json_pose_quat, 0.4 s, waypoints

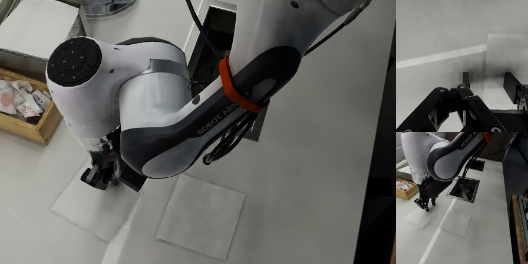R 619 208 13, -3 -1 -100, 17 99 -2, 48. Camera 368 503 907, 15 -41 -90, -94 -33 0
{"arm": {"position": [0.619, 0.208, 0.013], "rotation": [0.014, -0.085, -0.996, 0.008], "gripper": 0.048}}

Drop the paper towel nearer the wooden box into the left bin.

{"arm": {"rotation": [0.013, -0.085, -0.996, 0.008], "gripper": 0.008}}
